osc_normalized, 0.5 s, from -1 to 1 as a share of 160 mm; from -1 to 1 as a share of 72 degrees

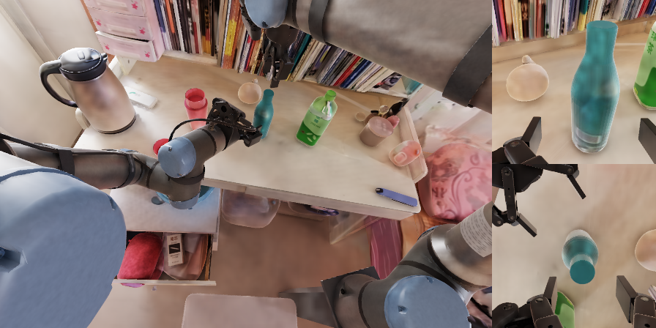R 591 -266 249, -1 2 -100, 100 6 0, 56. L 552 -208 127, 59 -71 -39, -77 -64 0, 88. Camera 114 -38 655, 47 -20 -86, -24 -97 10

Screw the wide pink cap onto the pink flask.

[-0.037, 0.165, 0.205, 0.064, -0.004, 0.454, -0.45, 0.021, 0.774, -0.107, 0.320, 0.269, 0.000, -0.99]
